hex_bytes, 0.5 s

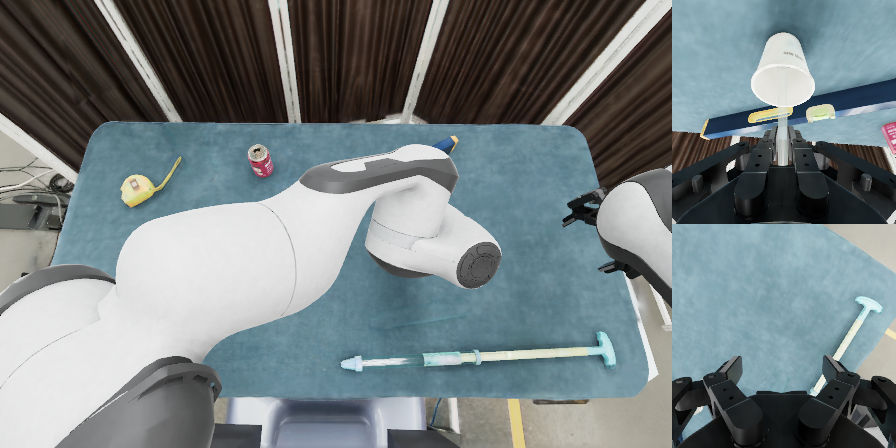R 438 603 188, -1 100 0, 48 0 -87, 85. L 153 716 324, -12 76 64, -98 0 -18, 11. Camera 853, 1 94 35, 100 -1 0

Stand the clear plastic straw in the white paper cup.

80080080080080080001480280074D7F98008001E1
